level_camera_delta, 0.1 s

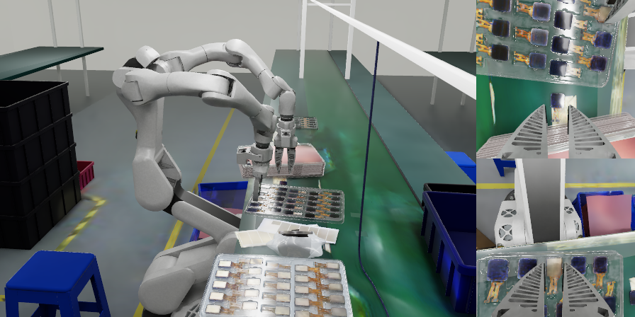R 77 805 1761, -7 98 19, 21 -17 96, 34. L 207 765 1945, 0 100 5, -99 -1 10, 40. Camera 831, 0 34 94, 100 0 0

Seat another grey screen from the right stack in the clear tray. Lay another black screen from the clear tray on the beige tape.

R499490500500500500501 L500500500500500500499
